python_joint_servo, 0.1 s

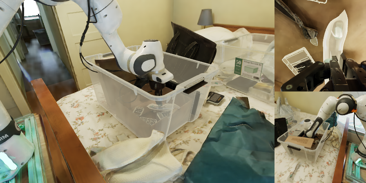R joints 7 47 -6 -106 -3 156 48, 656 -7 26, 10 -9 -99, 68 74 0, 9. Camera 189 -557 538, 44 74 -51, 84 -54 -5
arm.servo_j([0.114, 0.825, -0.108, -1.844, -0.045, 2.731, 0.838])
arm.gripper.move(0.009)

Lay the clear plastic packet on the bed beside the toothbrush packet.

arm.servo_j([0.150, 0.695, -0.130, -1.952, -0.049, 2.705, 0.854])
arm.gripper.move(0.000)
